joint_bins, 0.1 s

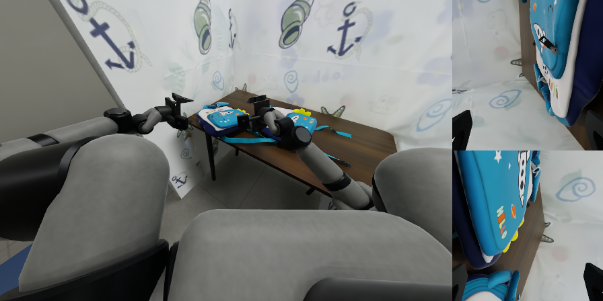R joints -7 37 -24 -142 -64 19 -50, 573 -43 135, 84 39 -38, 33 18 93, 89. L joints -21 81 -19 -114 -19 -29 -4, 560 219 147, 68 -68 -28, -20 19 -96, 89. Torso joints 442. Base. Camera 62 62 426, 69 0 -72, 1 -100 0

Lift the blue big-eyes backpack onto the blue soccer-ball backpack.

128 122 117 128 113 136 126 255 128 128 128 128 128 128 128 255 128 128 128 128
